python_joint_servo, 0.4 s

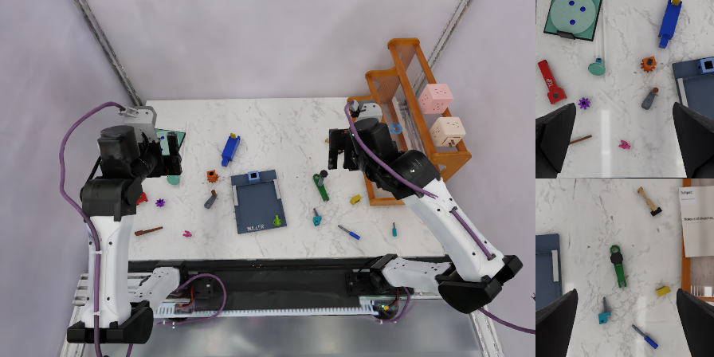R joints 35 68 85 -56 26 19, 276 -182 316, 82 6 -57, 7 -100 1, 86. L joints -1 56 82 -58 -1 1, 256 303 336, 84 -1 -54, -1 -100 -1, 86. Camera -167 28 953, 50 0 -87, -1 -100 -1
right.servo_j([0.615, 1.189, 1.480, -0.985, 0.461, 0.335])
right.gripper.move(0.086)
left.servo_j([-0.018, 0.982, 1.430, -1.006, -0.010, 0.011])
left.gripper.move(0.086)

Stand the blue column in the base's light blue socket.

right.servo_j([0.505, 1.311, 1.489, -0.769, 0.448, 0.273])
left.servo_j([0.034, 1.100, 1.381, -0.796, 0.042, 0.031])
